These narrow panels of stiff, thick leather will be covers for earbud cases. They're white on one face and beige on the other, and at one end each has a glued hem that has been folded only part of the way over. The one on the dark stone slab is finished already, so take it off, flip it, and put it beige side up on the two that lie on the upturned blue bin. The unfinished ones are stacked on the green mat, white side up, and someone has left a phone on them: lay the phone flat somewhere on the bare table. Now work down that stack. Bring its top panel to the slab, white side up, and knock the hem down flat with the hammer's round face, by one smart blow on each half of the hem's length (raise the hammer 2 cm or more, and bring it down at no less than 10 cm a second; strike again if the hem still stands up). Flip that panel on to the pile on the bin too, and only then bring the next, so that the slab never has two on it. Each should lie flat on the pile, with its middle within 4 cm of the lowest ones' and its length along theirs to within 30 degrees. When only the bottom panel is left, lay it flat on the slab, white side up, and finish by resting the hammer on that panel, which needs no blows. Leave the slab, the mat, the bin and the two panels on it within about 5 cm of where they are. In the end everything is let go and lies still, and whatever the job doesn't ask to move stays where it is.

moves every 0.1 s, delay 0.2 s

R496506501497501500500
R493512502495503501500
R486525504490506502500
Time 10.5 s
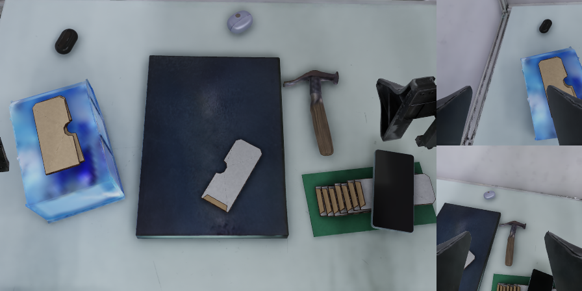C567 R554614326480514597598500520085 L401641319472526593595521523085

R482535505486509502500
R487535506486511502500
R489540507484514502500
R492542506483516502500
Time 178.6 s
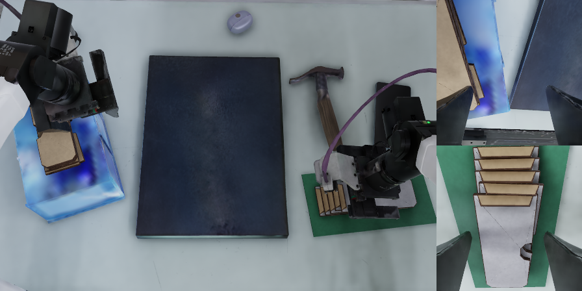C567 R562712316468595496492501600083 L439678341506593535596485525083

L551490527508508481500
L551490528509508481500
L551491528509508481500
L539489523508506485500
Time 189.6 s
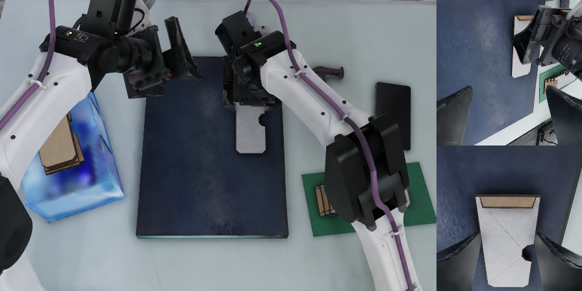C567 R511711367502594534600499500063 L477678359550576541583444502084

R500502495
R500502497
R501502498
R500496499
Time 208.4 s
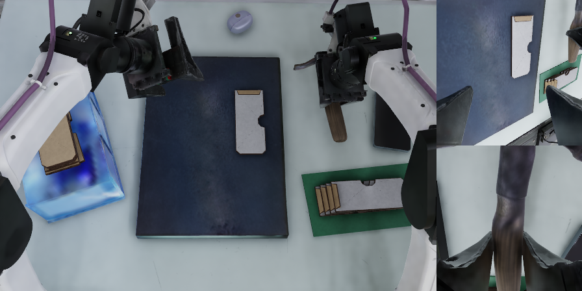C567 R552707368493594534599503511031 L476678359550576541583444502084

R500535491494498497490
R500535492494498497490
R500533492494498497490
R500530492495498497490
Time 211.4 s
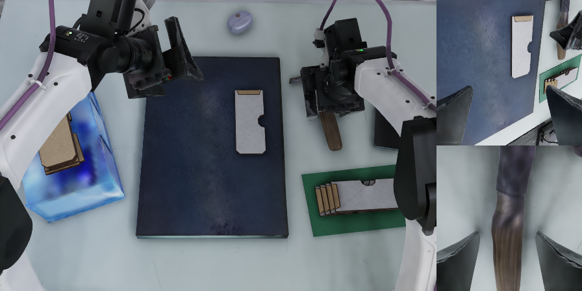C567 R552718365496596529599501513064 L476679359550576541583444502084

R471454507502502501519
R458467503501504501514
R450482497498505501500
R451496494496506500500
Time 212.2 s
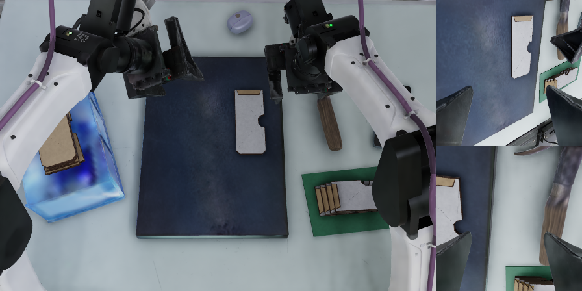C567 R533701367496595531599501512083 L476679359550576541583444502084

R457510497496509499500
R462510496496508499500
R470515496496508499500
R477520496495507499500
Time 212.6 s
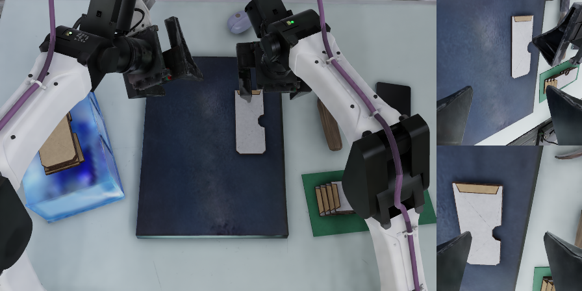C567 R519701368497596529600501507083 L476679359550576541583444502084

R486520497496507499500
R492522498497505498500
R496522498498504498500
R496521499499503499500
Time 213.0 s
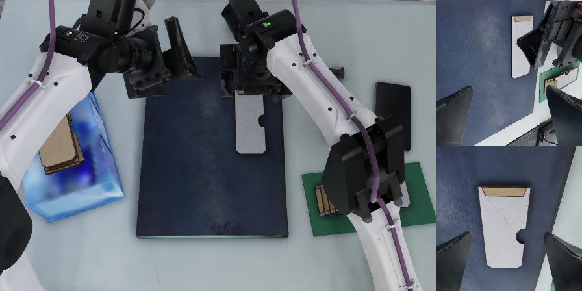C567 R512704367498596527600501503083 L476679359550576541583444502084

R496522499
R496522500
R494519502
R494518503
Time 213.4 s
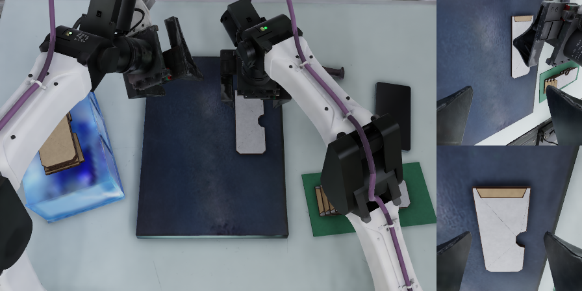C567 R512707366500597525600500501083 L476679359550576541583444502084

R494516502
R495515502
R495514501
R495511501
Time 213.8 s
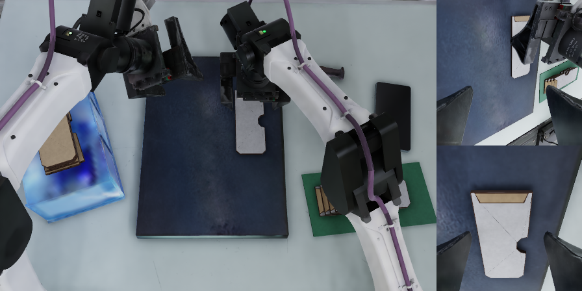C567 R512710367499597526600500501083 L476679359550576541583444502084

R495509501
R495509501
R496509500
R497509500
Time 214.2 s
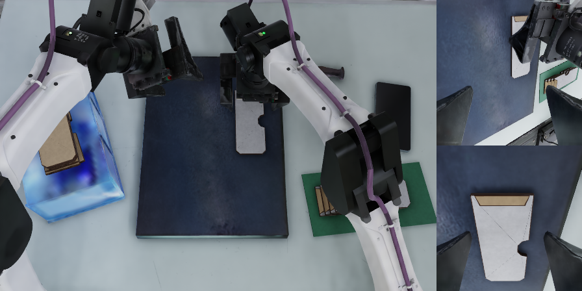C567 R512711367499596526600501501083 L476679359550576541583444502084

R499509499
R501507499
R502504499
R502502500
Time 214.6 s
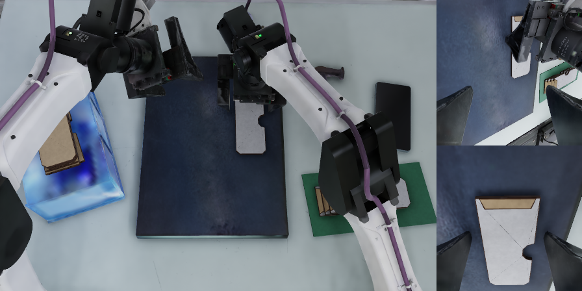C567 R511712367499596527600501500083 L476679359550576541583444502084

R501502500
R501502499
R502502500
R501502500
R501502500
R501502500
R501502500
R501502500
R501502500
R501502500499500499466
R501502499499500499466
R502502499499500499476
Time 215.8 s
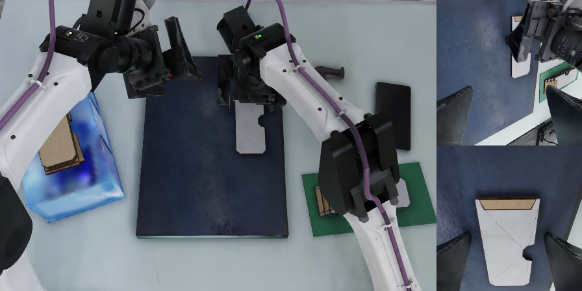C567 R510712367499596527600501500079 L476679359550576541583444502084

R502502497499500499489
R502502497499500499489
R502502497499500499489
R502502497
R502502497
R502502497
R502502498
R502502497
R502502498
R502496498
R502491497
R500479497499500503490
R499467497499500506490
R495458496500499514490
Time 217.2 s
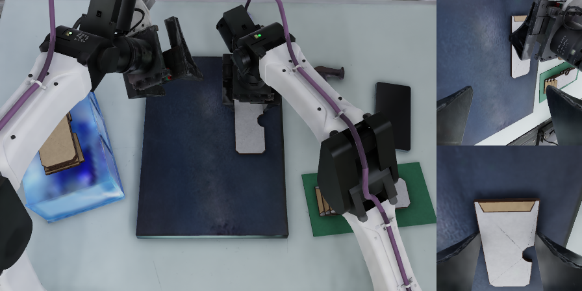C567 R510712367500596527600501500062 L476679359550576541583444502084

R489450498502499522490
R485443499504500529490
R483433501505500533490
R478428504508500537490
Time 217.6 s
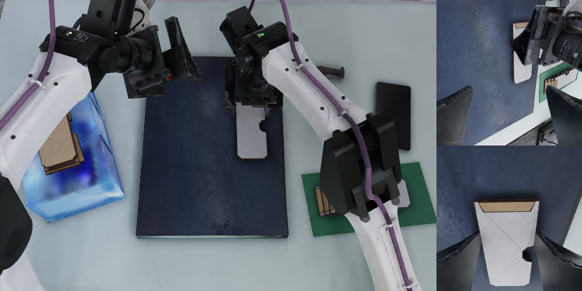C567 R511712363496598520600505499062 L476679359550576541583444502084

R473426507510500538490
R473428505510500539490 L501499498500500497500
R472429505510500539490 L502498496500500495500
R472429505510499539490 L505495492499501488500
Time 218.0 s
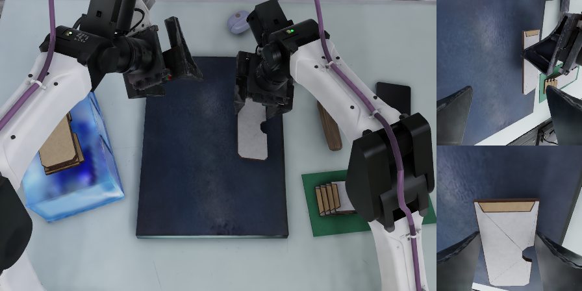C567 R511704360474595518596527495062 L476679359550576541583444502084

R473428506511499539490 L509489487500502482500
R473427506511499540490 L511480485501502476500
R474426505512499540490 L513472486503501472500
R475425504512498540490 L516467487504502470500
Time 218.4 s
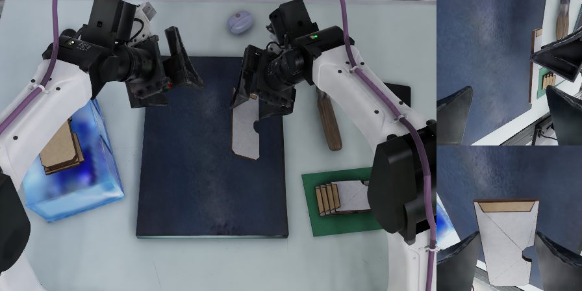C567 R507698359451585519586551491062 L477682355556574537579439504084

R478430507513497533490 L514470492505502477500
R479429506513497533490 L514471491504503476500
R479429505514497534490 L514472490504503475500
R481429500513497536490 L513473485503503472500
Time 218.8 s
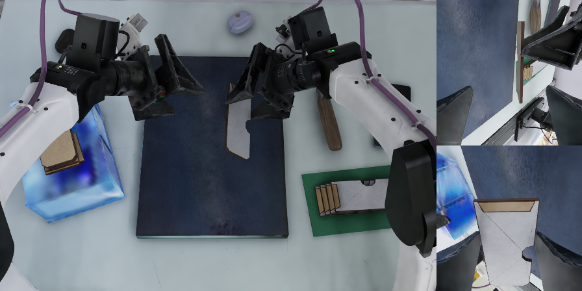C567 R504693358433571522570570487062 L480679351570561537564424505084

R482426500514497538490 L513471484503503471500
R484427504515497531490 L511469491505503477500
R485425503516496532490 L511467491505503476500
R488428504516495525490 L508469495506502482500
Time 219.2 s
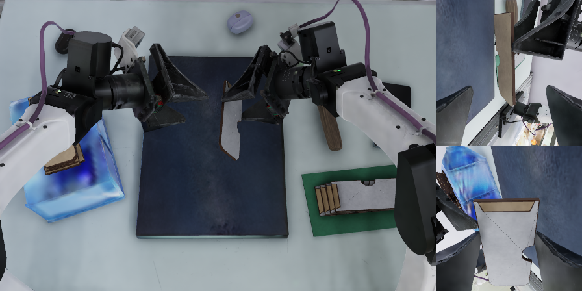C567 R501690356420555524552584483062 L483678346581546536547412507084

R489430499515495527490 L507473489505503480500
R490431498515496528490 L507473489504503480500
R492433496515496527490 L507474488504503481500
R493434496515495525490 L506473489504503482500
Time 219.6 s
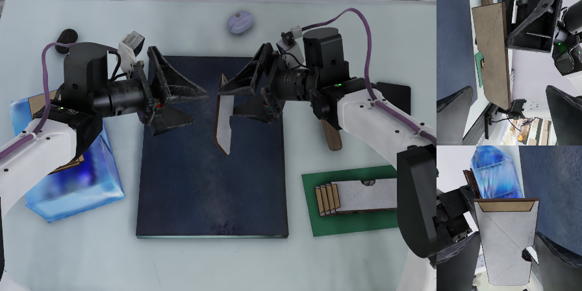C567 R498686357413540528536592483062 L486675345588532536532406507084

R493431498517495524490 L506474490505503483500
R494434497517495523490 L506477490505502484500
R495441494516495521490 L505481490504502485500
R496447493515494519490 L505485491503502487500
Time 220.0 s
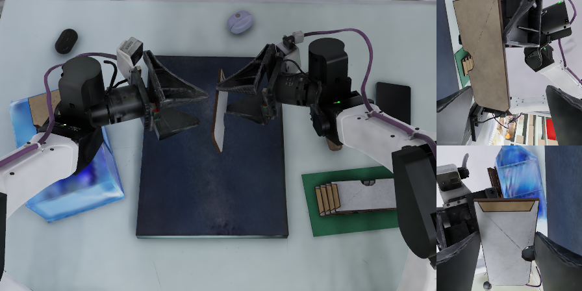C567 R496681357408524531520597484062 L487671343591518536517402506084

R496452493514494517490 L506489490502503488500
R498459494513494513490 L506494492501503491500
R498465494511494509490 L505497493500503494500
R499467494511495507490 L504498495500503496500
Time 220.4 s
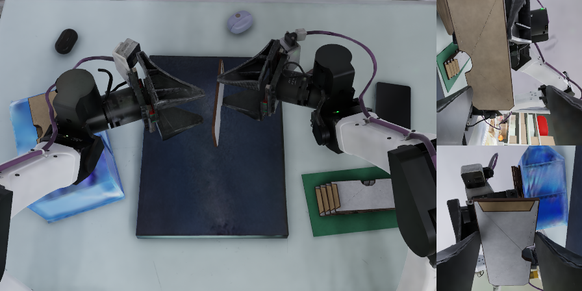C567 R495675357406510533506599487062 L487667341593507537506400503084

R499469493511495506490 L504500495500502498500
R499471494511495505490 L503502495
R499472494511495504490 L503504496
R499475494510495503490 L503504496
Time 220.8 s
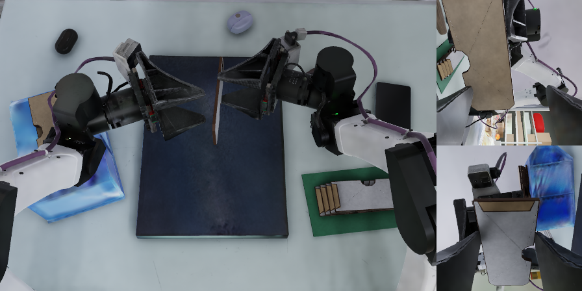C567 R495673357406506533503599488062 L488665341593503536502400502084

R500477496509497503490 L502504498
R500480499507498502490 L501503499
R500482501506499502490
R500485501504500501490
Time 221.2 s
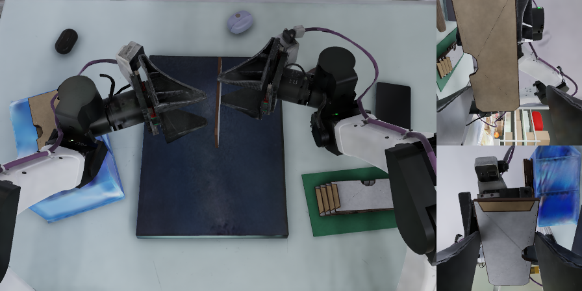C567 R495671355404503529501600493062 L489666340594503535502400503084

R501490501
R501495500
hold
R500504502
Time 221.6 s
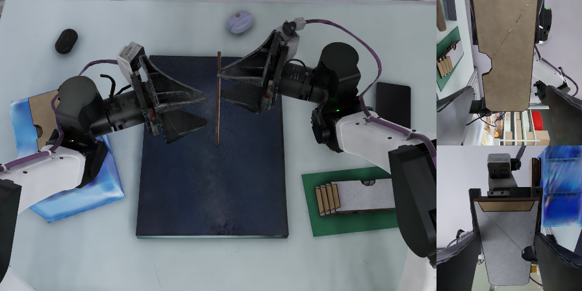C567 R495666355404500528499600498062 L489666340594503535502400503084

R500504502
R500504502
R500504501
R500504501
R500504501
R500503501
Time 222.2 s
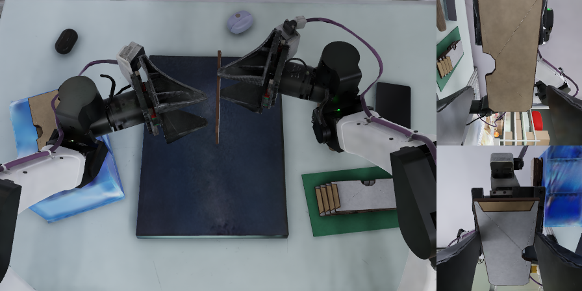C567 R495665355404500528499600498062 L489666340594503535502400503084

R500503501
R500503500
R500502500
R500502500 L505499498
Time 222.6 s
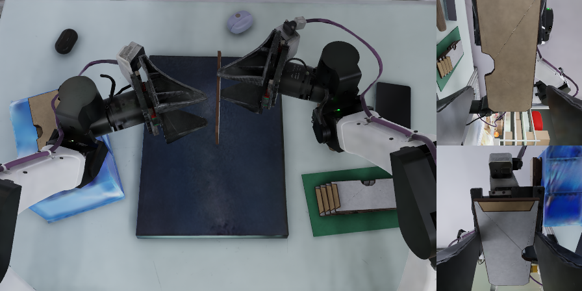C567 R495666355404500528500600497062 L489666340594503535502400503084

R500502500 L509499497
R500502500 L512499497
L509499499
L507499501
R500502501 L506498503
R500502501 L508498502
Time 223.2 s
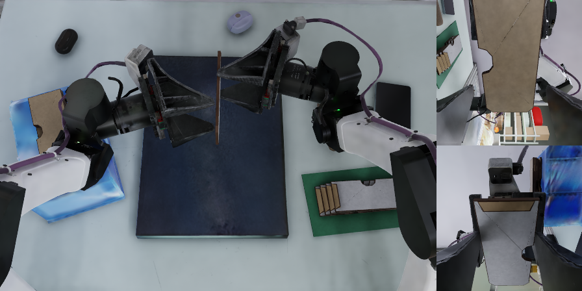C567 R495666355404500528500600497062 L492666337595503532502400503084

L510498501
L507498503
L504498504
L501498505
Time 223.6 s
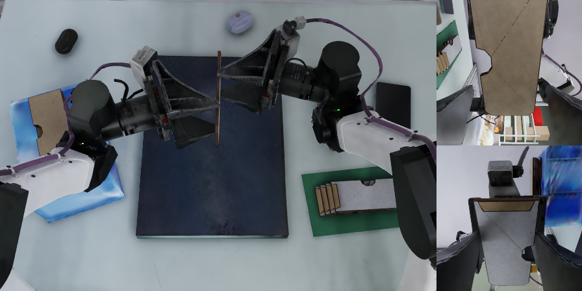C567 R495666355404500528500600497062 L494666336595503532502400503084

L501498505
L501498505
L501498505
L501498504
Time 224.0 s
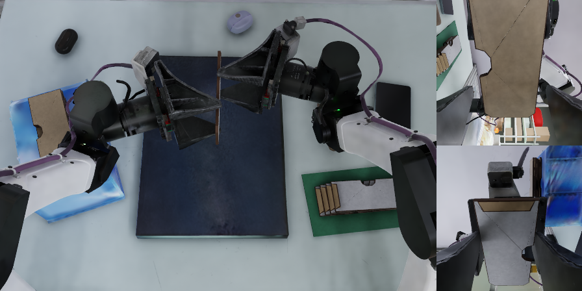C567 R495666355404500528500600497062 L494666336595503532502400503084

L501498503500499500489
L500498502500500500489
L500498501501500500482
L500497501501500500490
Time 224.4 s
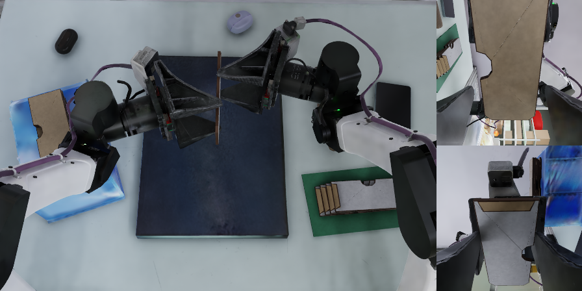C567 R495666355404501528500600497062 L495667337594503534502400504078

L500497501501500499480
L500497501501500499486
L500497501501500499489
L500497501502500499489
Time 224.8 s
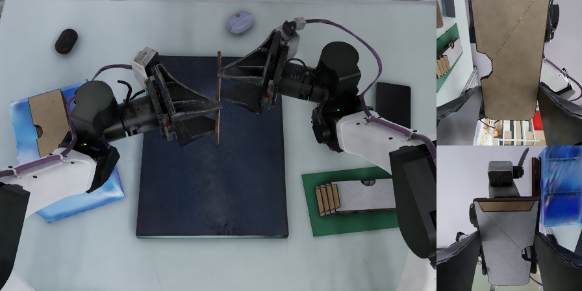C567 R495666355404501528500600497062 L495667337594504534503400504062

L500497501501500499489
L500497501
L500497501
L500497501
L500497501
L500497500
L500497500
L500497500
L500497500
L500497500
L500497500
R500500499500500500523 L500497500
R500500499500500500523 L500497500
R500500499500500500519
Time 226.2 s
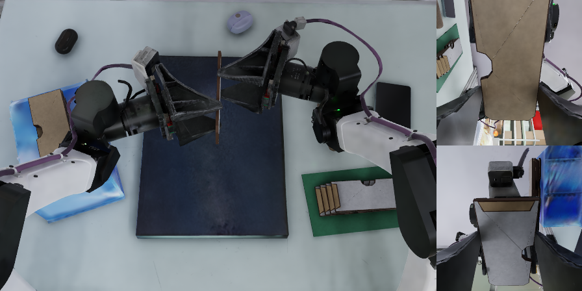C567 R495666355404501528500600497062 L495667337594504534502400504062

L500503499
R504500500 L496506499
R507500500 L493506499
R516501499 L484506499
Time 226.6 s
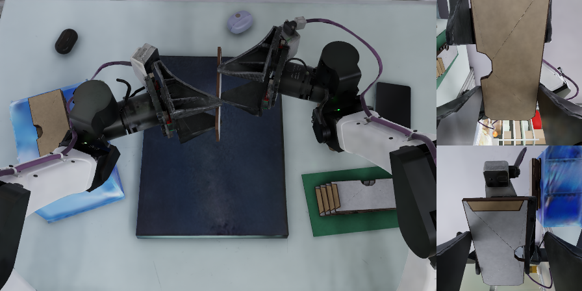C567 R495666355404501528500600497083 L495665338594501534500400503062

R523501498 L477506498
R529502494502499498500 L469506498498500506490
R531504489503497496500 L465506493498500510490
R529505480509495491500 L464506487496501517490
R527503474513493487500 L464506484495501522490
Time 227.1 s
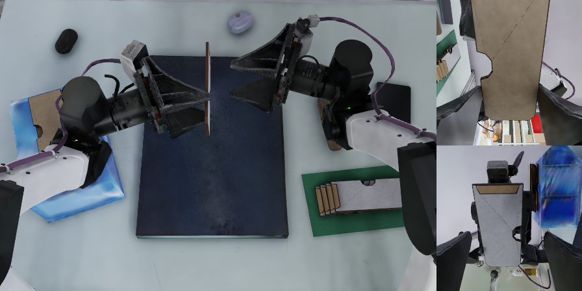C567 R501667358405501531500600498083 L489665341593502537501400503062

R526505470517492483500 L464510484493500526490
R526509468518491481500 L464513485491500528490
R526517468517490479500 L462520483489500530490
R526521468515489478500 L461525482487499531490
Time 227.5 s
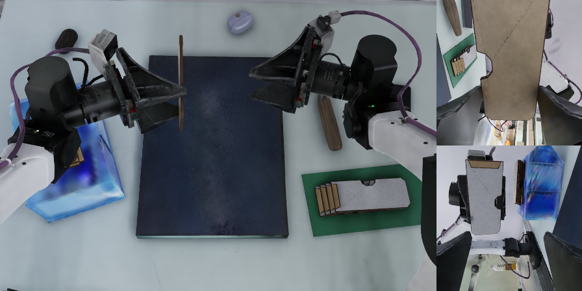C567 R510667355405508530512599512083 L478660341589517542517402502062

R525521468515488478500 L459527480486498531490
R525516468515487479500 L458526477487498531490
R524514467516486479500 L458523475488498531490
R525514467515485479500 L457520475488498531490
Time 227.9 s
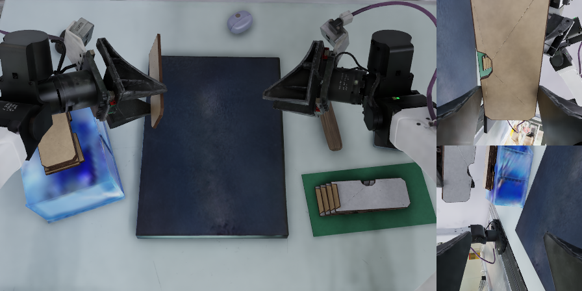C567 R517672350407523527531590529083 L468662342580541544542410509062

R525514468514485478500 L457518475489498530490
R526514467513485478500 L456518476489498530490
R526514467513484478500 L456521476488498530490
R526514466513484479500 L456522477487498530490
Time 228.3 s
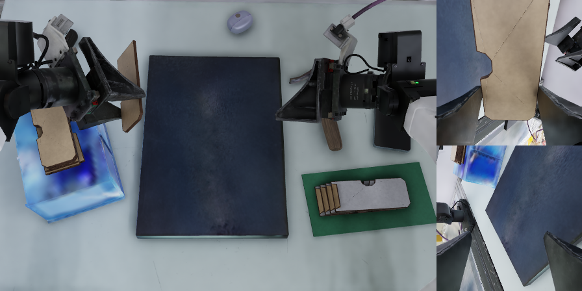C567 R524676345410539521544576548083 L457663341563563546564425516062

R525512468512483479500 L455524478487497530490
R525511468512482479500 L454526479486497530490
R525510470512482480500 L453527479486496530490
R525510470512481480500 L453525480486496530490
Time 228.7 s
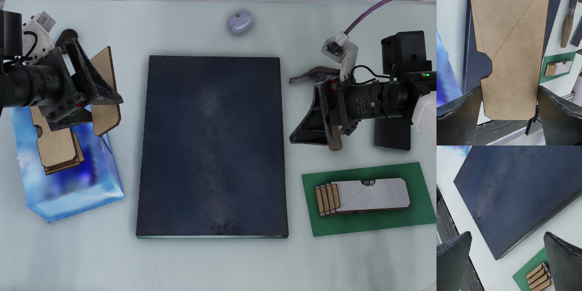C567 R531682339418555516551558564083 L445665339541579546581445522062

R525510470511480481500 L453524481487496530490
R525511470510480481500 L453523481487497530490
R525513470508479482500 L455524481487497528490
R525515469507479482500 L457524481487497527490
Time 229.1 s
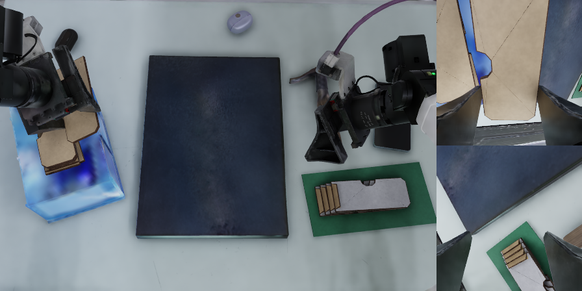C567 R538686334429569512549537579083 L434670338516589543590469530062

R525517467505478482500 L464527482488498522490
R524519465504477482500 L472532482489499518490
R524519465504476483500 L481534481489500512490
R524519465504475484500 L487533483490501508490
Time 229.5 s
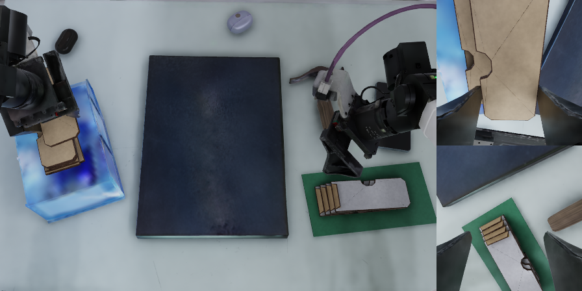C567 R545690331441580508538519590083 L423673337494591540593490535062

R523519464503475485500 L492522486492502505490
R522518465503474485500 L494516488493502504490
R521520466502474486500 L495513487493502503490
R519520469501476488500 L495514486492502503490
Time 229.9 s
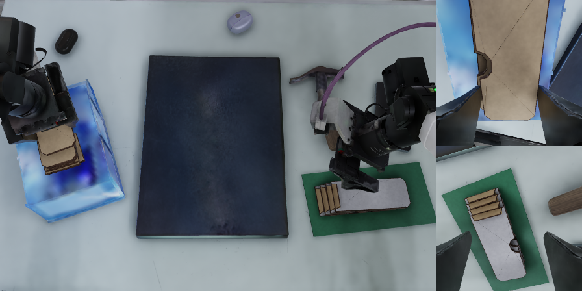C567 R552696325454589504520505598083 L421679336488592537593497537062

R513516473499481491500 L496514485492502503490
R508515478498486494500 L496514484492502503490
R504514481498491497500 L496512485492502502490
R502514482497493498500 L498508488494502502490
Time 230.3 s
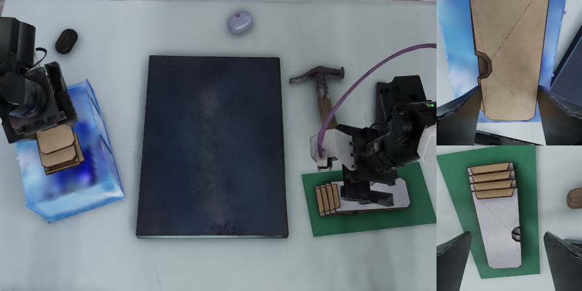C567 R558701320465594500500501600083 L420679336487592537593498537062

R501513482497495499500 L499504492496501501490
R500511483497496500500 L499503494497500500490
R499511483496497500500 L500502496
R498511483495498501500 L500501498
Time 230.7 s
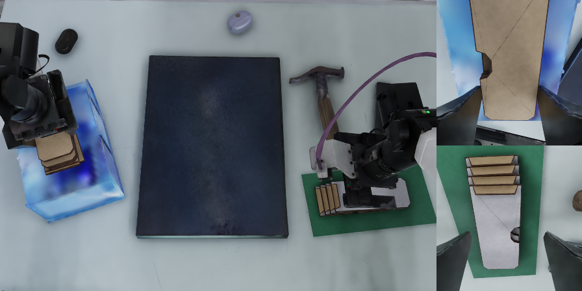C567 R560705320469595500494498600083 L419681333486593533594501535062

R497511484495498501500
R497511483494499501500
R497509481494499501500
R497508481493499501500
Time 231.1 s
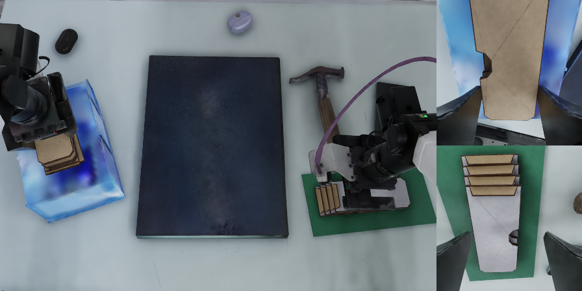C567 R560707320469595501493496600083 L419682333486594532594502535062

R497507480493499501500
R497506480492499502500
R497506480492499502500
R497505481493499502500
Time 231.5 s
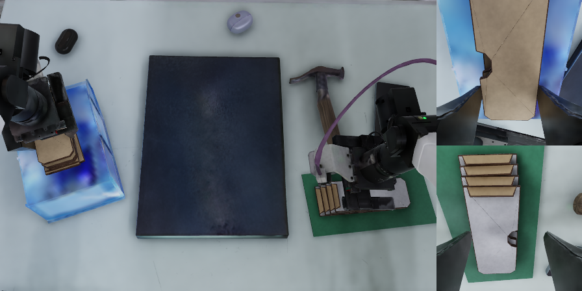C567 R560708320470595502492496600083 L419682332486594532594502535062

R496503485494500502500
R496501490496500502500
R496499495
R497499498
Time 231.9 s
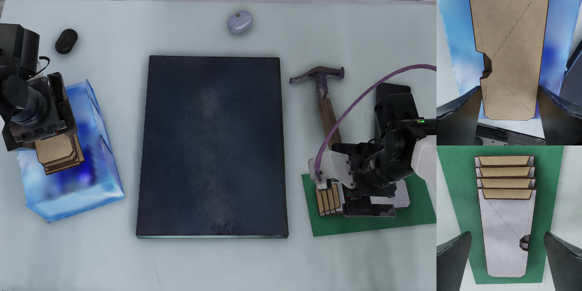C567 R560709316470595497492501600083 L419682332486594532594502535062

R498499500
hold
hold
hold
